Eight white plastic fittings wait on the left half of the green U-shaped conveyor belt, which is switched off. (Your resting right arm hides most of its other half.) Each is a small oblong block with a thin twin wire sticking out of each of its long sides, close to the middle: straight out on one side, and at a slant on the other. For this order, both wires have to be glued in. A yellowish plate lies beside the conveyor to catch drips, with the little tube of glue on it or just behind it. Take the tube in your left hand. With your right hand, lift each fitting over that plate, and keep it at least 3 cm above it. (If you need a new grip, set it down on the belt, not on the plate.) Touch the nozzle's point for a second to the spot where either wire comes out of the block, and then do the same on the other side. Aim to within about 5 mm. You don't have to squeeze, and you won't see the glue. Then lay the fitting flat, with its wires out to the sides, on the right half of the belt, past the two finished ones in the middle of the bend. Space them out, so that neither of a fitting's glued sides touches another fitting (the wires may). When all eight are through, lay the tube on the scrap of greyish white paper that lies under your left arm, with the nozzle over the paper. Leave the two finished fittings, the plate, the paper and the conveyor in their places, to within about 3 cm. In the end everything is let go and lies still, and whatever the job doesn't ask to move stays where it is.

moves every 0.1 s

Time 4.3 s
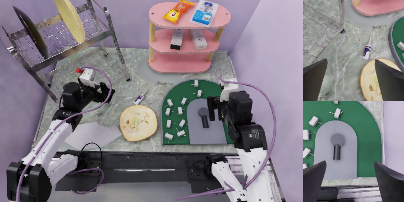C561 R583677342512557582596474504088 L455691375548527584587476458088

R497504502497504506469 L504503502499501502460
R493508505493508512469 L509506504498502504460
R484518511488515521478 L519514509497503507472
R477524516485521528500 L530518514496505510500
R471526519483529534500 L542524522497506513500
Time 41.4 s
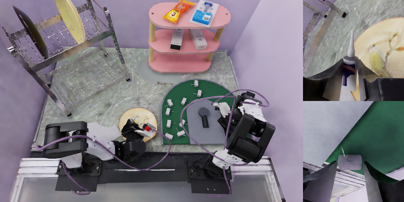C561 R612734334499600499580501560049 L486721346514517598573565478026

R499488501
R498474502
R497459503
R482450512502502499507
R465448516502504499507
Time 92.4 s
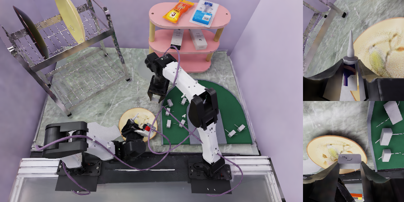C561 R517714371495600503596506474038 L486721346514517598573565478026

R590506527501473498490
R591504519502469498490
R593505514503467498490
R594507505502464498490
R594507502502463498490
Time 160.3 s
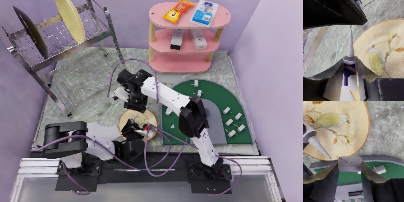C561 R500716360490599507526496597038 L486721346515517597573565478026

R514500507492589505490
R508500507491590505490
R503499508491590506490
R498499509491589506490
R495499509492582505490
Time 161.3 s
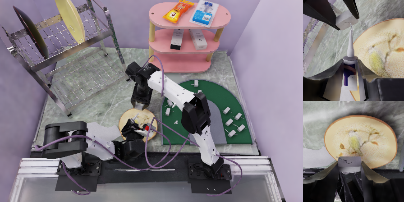C561 R493715361487599508596515477038 L486721346515517597573565478026

R507502494497511494490
R509503494498507494490
R510502497499506494490
R512503498499505494490
R512503499499505494490
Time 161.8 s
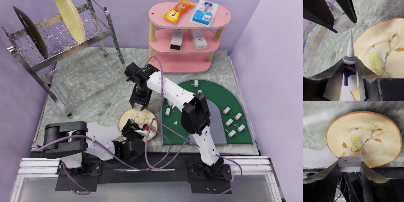C561 R492715360487599507595515472038 L486721346514518597573565478026

R512503499499504494490
R512503499499504494490
R511503500500503494490
R509502501500502496490
R505502501
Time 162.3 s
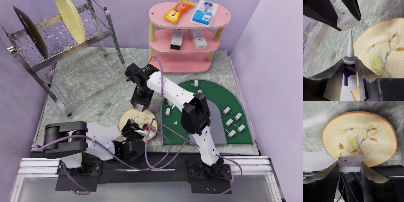C561 R494715359491599507595510469038 L486721346514518597573565477026

R503501501
hold
hold
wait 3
R498500496500499500490
R496500492499498499490
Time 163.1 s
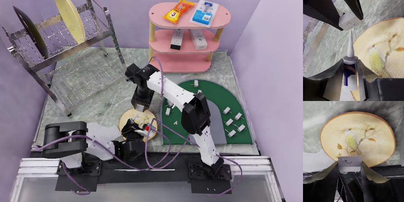C561 R494715359492599507595509469038 L486721346514518597573565477026

R496501489499497499490
R494501488499496499490
R494501488499496499490
R494500490499497499490
R497500493
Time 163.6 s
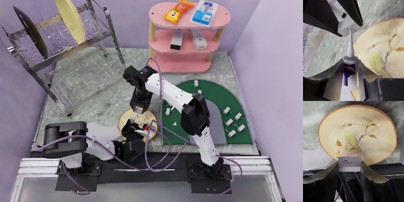C561 R493715356493600506596508472038 L486721346514518597573565478026

R498500495
R498500496
R498500496
R498500496
R498500496
R498500497
R498500497
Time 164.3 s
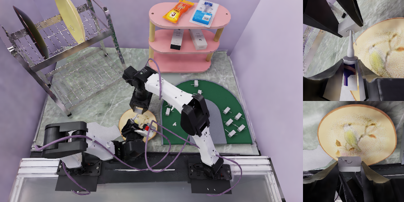C561 R493715356494600507596508472038 L486721346514518597573565478026

R498500497
R498500497
R498500498
R498500498
R499500498
R499500498
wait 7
R503500504
R507500509
R517501522
R528503534
R546505548499497499490
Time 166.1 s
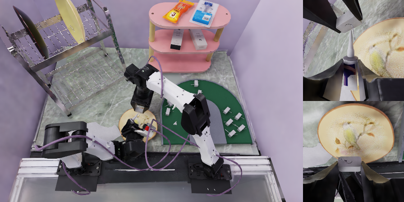C561 R496713358492600504596509473038 L486721346514517597573565478026

R562508562501496498490
R576512566502491497490
R584514565502486496490
R589514558502480495490
R591513553502476495490
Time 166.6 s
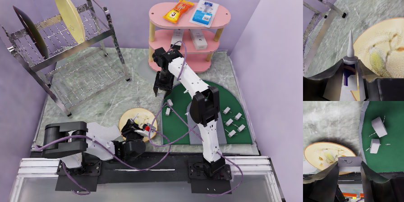C561 R524713378493600503597508479038 L486721346514517597573565478026

R596513543501473495490
R599513536501471495490
R603513528500469494490
R604513524500468494490
R605513516500467494490
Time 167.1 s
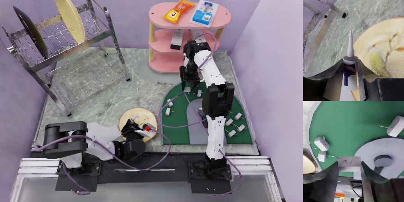C561 R559714388495600500600505507038 L486721346514517597573565478026

R607514509500467494490
R609514500500468494490
R610514492499469494490
R605510485500470494490
R600504482503471494490
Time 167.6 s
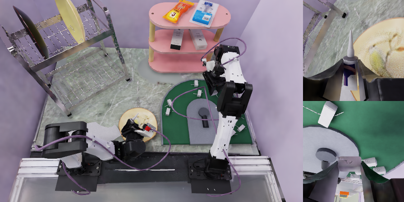C561 R596719384495600493593507535038 L486721346514517597573565478026

R590501480504474494490
R583500481505477494490
R568511487505482494490
R556524489504486494490
R539532495503490495490
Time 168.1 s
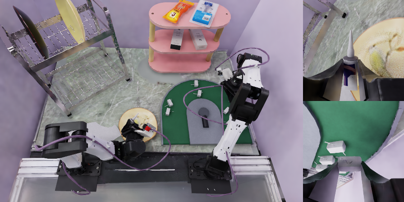C561 R619722375496600492585508552038 L486721346514517597573565478026

R528533501504493495490
R523525506505495494490
R520521506505497494490
R519514504504499495490
R519510502503499495490
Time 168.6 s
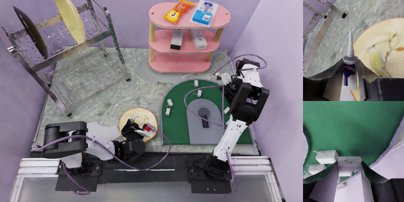C561 R620729376497600495582506557038 L486721346514517597573565478026

R518507501503500495490
R517507499502500495490
R517507498501500496490
R517506498501500496490
R515504498501500496490
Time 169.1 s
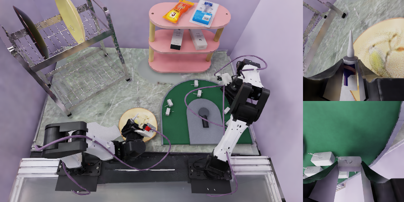C561 R622731376498600496582504557038 L486721346514517597573565478026

R511503499501500497490
R505501500
R501499501
R500498501
R499498500
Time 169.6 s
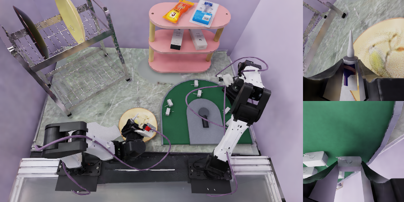C561 R625732376501600497582501557038 L486721346514517597573565478026

R498498500
R499498500
R499498499
R499498499
R499498499
R499498499
R499498499
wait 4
R499504499
R499507500
R499509500
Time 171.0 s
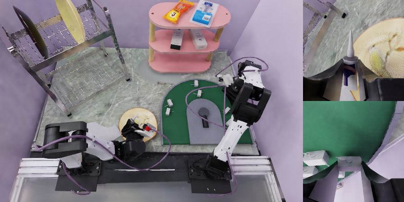C561 R625732376501600496582502557038 L486721346514517597573565478026

R499510501
R500510503
R501509504
R501507505
R501506505
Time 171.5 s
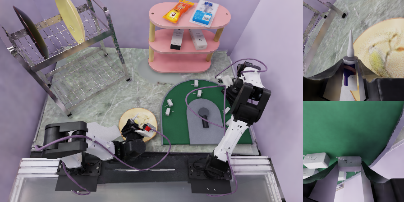C561 R624733375500600495582502557038 L486721346514517597573565478026

R501505505501501499514
R501504505501501499511
R501504505501500499511
R501504504
R501504503
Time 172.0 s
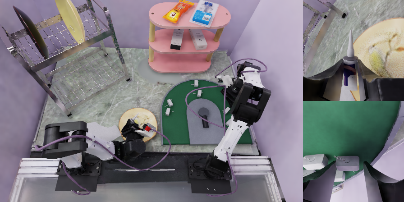C561 R625733376501600497582501557049 L486721346514517597573565478026

R501504501
R500497500
R500491499
R497475500499503501500
R494459501499505501500
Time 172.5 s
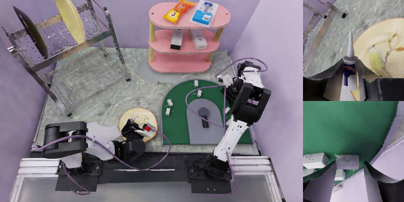C561 R625731376501600497582501557049 L486721346514517597573565478026

R472452510500516501507
R449455513499525501507
R420471514497538502505
R404485515496547503500
R399498509495558504500
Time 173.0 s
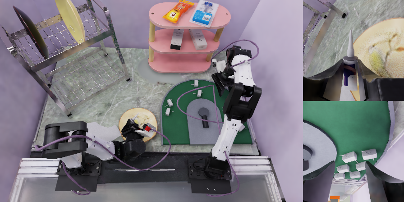C561 R603717385503600501596497529056 L486721346514517597573565478026

R402504505495566503500
R403505499496572503500
R402502497498575502500
R403501490499574502500
R403501483499573502500
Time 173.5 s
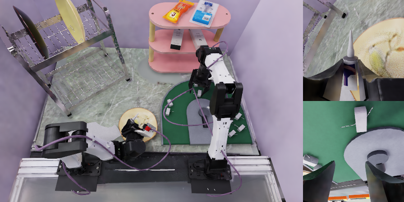C561 R565720384502600495590496457056 L486721346514517597573565478026

R411498480501568501500
R419493484504564501500
R437498491505553501500
R453507496504543501500
R471512501503529501500
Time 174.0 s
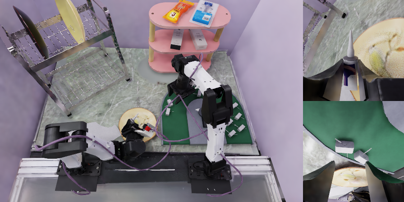C561 R537723377501600496550496414056 L486721346514517597573565478026

R483514503502519501500
R491507505502511502500
R495502504502506502500
R496499501501503501500
R498499499
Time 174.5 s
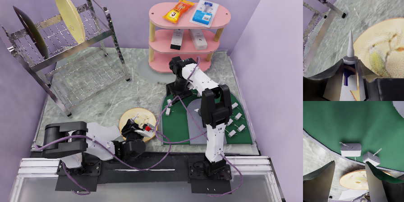C561 R535726379500600498539498408056 L486721346514517597573565478026

R498499498
R498499497
R498499497
R498499497
R499498498
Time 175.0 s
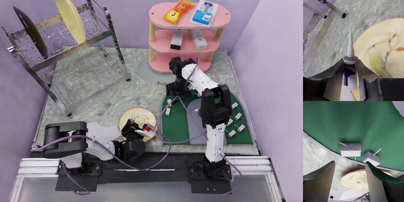C561 R535726379500600498538498408056 L486721346514517597573565478026

R499498498
R500498499
R500498499
R500498499
R501498499
R501498499
R501498499
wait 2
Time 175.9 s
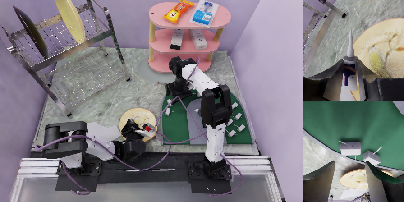C561 R535725379500600498538498408056 L486721346514517597573565478026

hold
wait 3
R500504500
R500507500
R500512500
R499516502501499501500
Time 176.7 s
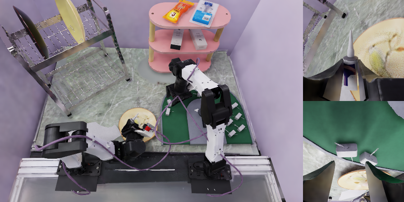C561 R535727377501600496538496408056 L486721346514517597573565478026

R498517505
R497517507
R497515508503498501500
R497514508
R498513507
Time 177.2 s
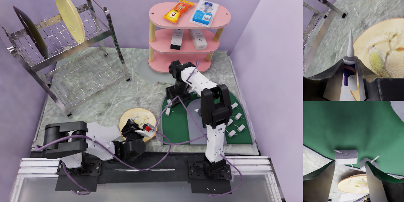C561 R535731377500600497538497408056 L486721346514517597573565478026

R498512506
R499511505
R499510504
R499510503
R499510503
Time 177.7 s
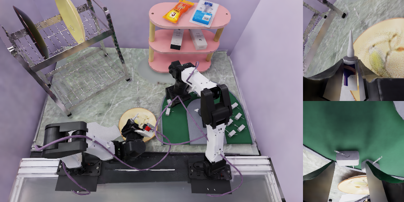C561 R535731378500600498538498408056 L486721346514517597573565478026

R499509503
R499509503
R500508502
R500508500
R501507499
